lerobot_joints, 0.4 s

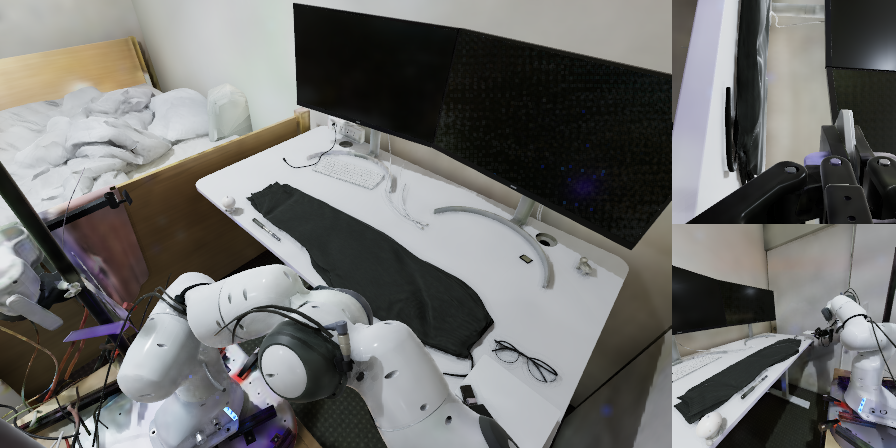R joints -53 56 -36 -83 85 46 -54, 347 -456 72, 66 75 1, -4 2 100, 7. Camera -37 -471 773, 53 53 -66, 70 -71 0
{"j1.pos": -53.1, "j2.pos": 55.6, "j3.pos": -36.4, "j4.pos": -82.7, "j5.pos": 85.4, "j6.pos": 45.6, "j7.pos": -54.0, "grip.pos": 8}

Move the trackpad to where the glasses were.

{"j1.pos": -54.5, "j2.pos": 56.7, "j3.pos": -35.5, "j4.pos": -80.8, "j5.pos": 82.6, "j6.pos": 45.2, "j7.pos": -53.2, "grip.pos": 0}
